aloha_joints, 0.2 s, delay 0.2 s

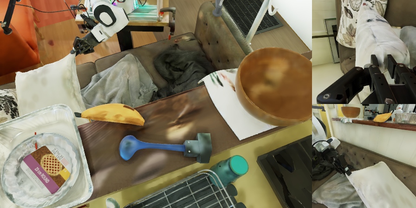R joints 4 13 -11 -153 -114 124 79, 414 -226 392, 35 -83 -44, -18 40 -90, 20. Camera 1198 242 1370, -45 -2 -89, -2 100 -2
[0.068, 0.231, -0.194, -2.673, -1.994, 2.172, 1.387, 0.23]

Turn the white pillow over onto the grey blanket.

[0.134, 0.783, -0.011, -2.564, -1.946, 1.717, 1.965, 0.00]
